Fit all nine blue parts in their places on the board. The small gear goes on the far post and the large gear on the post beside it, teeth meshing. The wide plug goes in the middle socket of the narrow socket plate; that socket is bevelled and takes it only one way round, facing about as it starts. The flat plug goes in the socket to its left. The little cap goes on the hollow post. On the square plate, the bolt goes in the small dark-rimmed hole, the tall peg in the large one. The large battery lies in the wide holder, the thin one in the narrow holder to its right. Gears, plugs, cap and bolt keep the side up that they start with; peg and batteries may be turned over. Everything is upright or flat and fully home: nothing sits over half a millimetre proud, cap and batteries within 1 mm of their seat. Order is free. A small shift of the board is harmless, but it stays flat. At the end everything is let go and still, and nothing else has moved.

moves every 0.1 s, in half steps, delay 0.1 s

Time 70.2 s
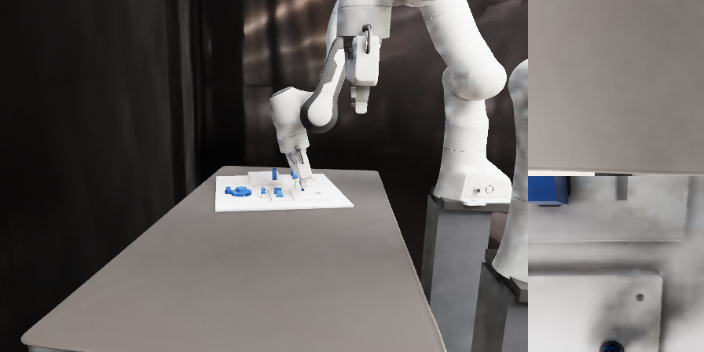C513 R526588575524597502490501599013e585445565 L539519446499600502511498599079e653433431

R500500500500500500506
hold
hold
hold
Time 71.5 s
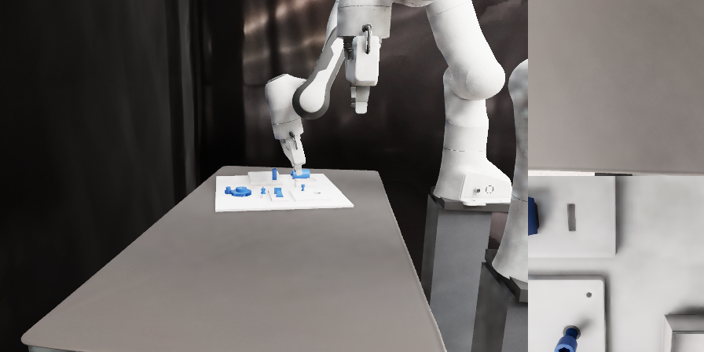C513 R521578583523597502490500599032e589442567 L539519446499600502511498599079e653433431

R473490540
R460482562500500503500
R475488543
R481494528
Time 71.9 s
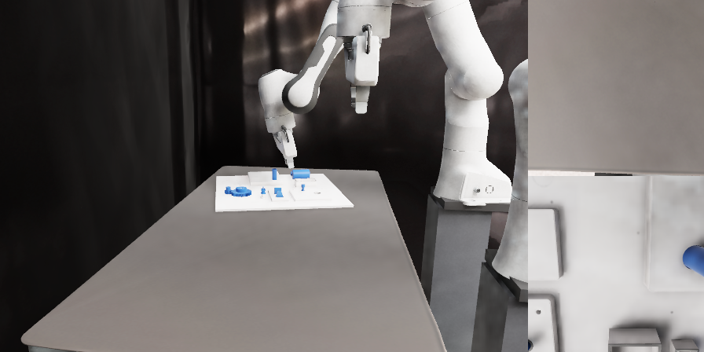C513 R516575593522598502490500599032e588444570 L539519446499600502511498599079e653433431

R480494523
R476490537
R482492532
R488498517
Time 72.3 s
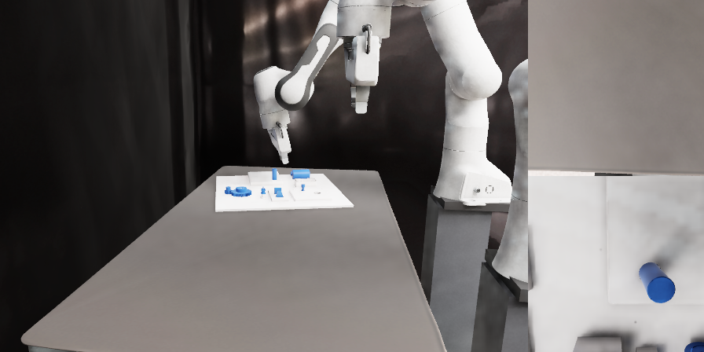C513 R512573599522598502490500599032e587445571 L539519446499600502511498599079e653433431

R490498510
R492498512
R491498515498500501500
R492498512
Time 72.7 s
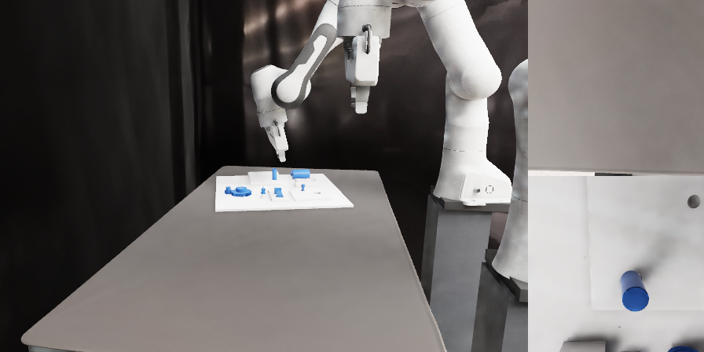C513 R510572602522598502490500599032e586446572 L539519446499600502511498599079e653433431

R493500511
R492498509
R493500508
R495500507
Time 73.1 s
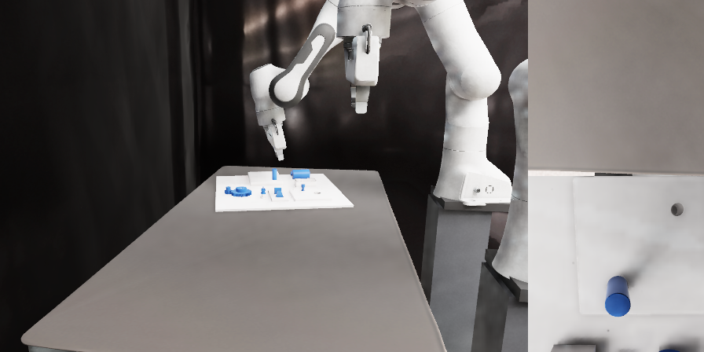C513 R509571604521598502490500599032e586446573 L539519446499600502511498599079e653433431

hold
hold
hold
hold
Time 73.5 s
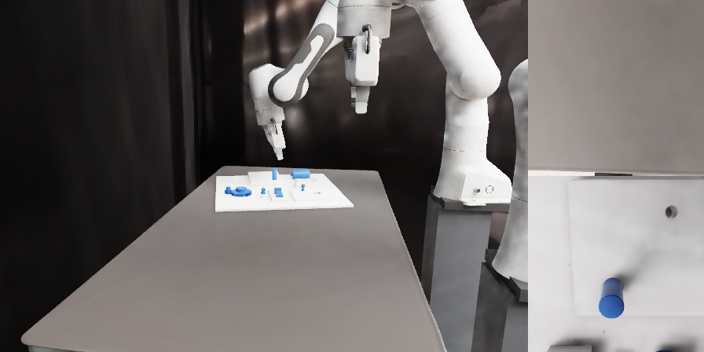C513 R508571605521598502490500599032e585447574 L539519446499600502511498599079e653433431

R490516497
R482530497
R480540498
R486534498
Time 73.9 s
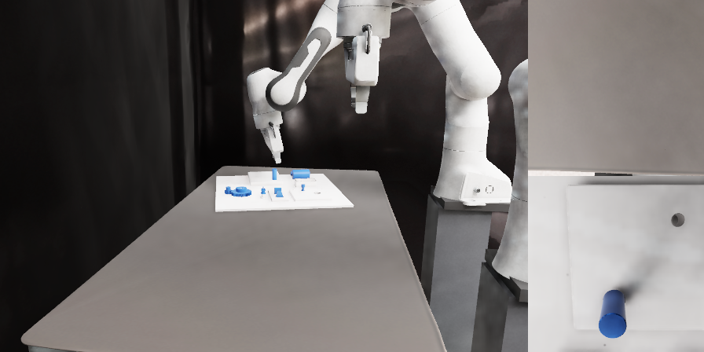C513 R506575604522598502489501599032e583449574 L539519446499600502511498599079e653433431

R492522499
R493518498
R496514498
R497514500
